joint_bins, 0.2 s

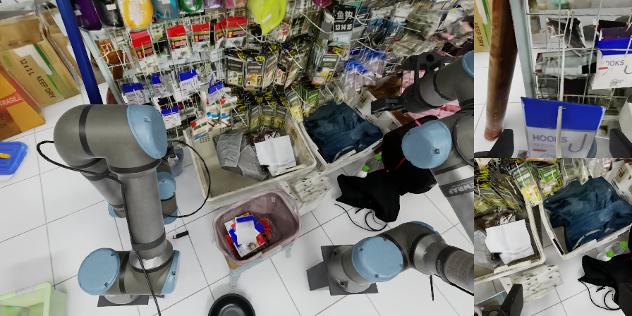R joints -73 -55 -112 -79 83 15, 373 -442 794, 44 0 -90, 1 -100 1, 88. L joints -92 -125 -150 60 110 -12, 477 329 464, 81 31 -50, 36 -93 0, 87. Camera -112 28 1367, 51 -3 -86, -4 -100 1

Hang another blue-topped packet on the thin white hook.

128 128 128 128 128 128 255 127 135 126 123 129 127 255
